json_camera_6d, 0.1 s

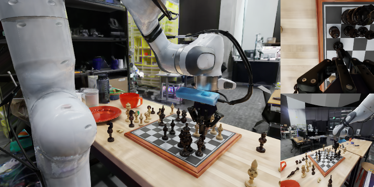R 233 141 650, 1 97 25, -66 -18 73, 8. Camera 395, -1 -97 -25
{"arm": {"position": [0.233, 0.141, 0.650], "rotation": [-0.749, 0.172, -0.639, -0.662, -0.179, 0.728], "gripper": 0.008}}

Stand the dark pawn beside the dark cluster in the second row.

{"arm": {"position": [0.233, 0.125, 0.646], "rotation": [-0.750, 0.173, -0.639, -0.662, -0.178, 0.729], "gripper": 0.000}}
